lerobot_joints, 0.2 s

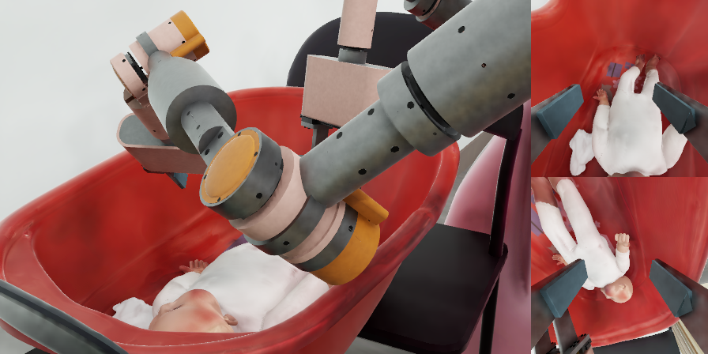R joints 148 -103 -123 -65 33 110 159, 452 3 227, 2 21 -98, -91 40 7, 67. L joints -137 -83 146 -64 -71 56 42, 624 51 206, 12 -69 -71, -97 -23 5, 78. Camera 95 844 621, 44 -80 -40, -88 -48 0
{"right_j1.pos": 147.8, "right_j2.pos": -102.6, "right_j3.pos": -123.0, "right_j4.pos": -65.0, "right_j5.pos": 33.3, "right_j6.pos": 109.9, "right_j7.pos": 158.7, "right_grip.pos": 86, "left_j1.pos": -136.9, "left_j2.pos": -82.9, "left_j3.pos": 145.9, "left_j4.pos": -63.9, "left_j5.pos": -71.3, "left_j6.pos": 56.0, "left_j7.pos": 41.6, "left_grip.pos": 100}

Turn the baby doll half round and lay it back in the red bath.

{"right_j1.pos": 147.5, "right_j2.pos": -103.1, "right_j3.pos": -119.3, "right_j4.pos": -66.7, "right_j5.pos": 30.6, "right_j6.pos": 112.9, "right_j7.pos": 156.9, "right_grip.pos": 85, "left_j1.pos": -136.5, "left_j2.pos": -81.9, "left_j3.pos": 143.4, "left_j4.pos": -66.7, "left_j5.pos": -69.7, "left_j6.pos": 58.4, "left_j7.pos": 41.1, "left_grip.pos": 100}
